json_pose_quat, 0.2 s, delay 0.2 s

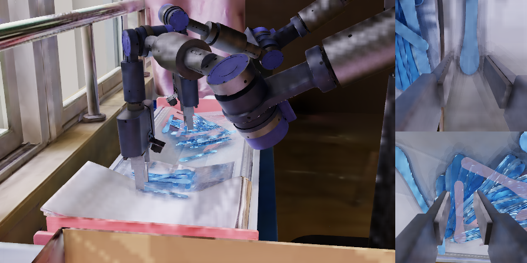R 525 -224 41, -7 -15 -99, 38 -92 11, 25. L 573 159 22, -5 -1 -100, 1 100 -1, 32. Camera 316 1157 471, 12 -94 -31, -99 -13 0
{"right": {"position": [0.525, -0.224, 0.041], "rotation": [0.067, 0.978, 0.193, -0.047], "gripper": 0.025}, "left": {"position": [0.573, 0.159, 0.022], "rotation": [0.024, -0.004, -1.000, 0.004], "gripper": 0.032}}

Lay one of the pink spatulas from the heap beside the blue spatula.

{"right": {"position": [0.522, -0.224, 0.023], "rotation": [0.075, 0.977, 0.193, -0.056]}, "left": {"position": [0.573, 0.160, 0.034], "gripper": 0.030}}
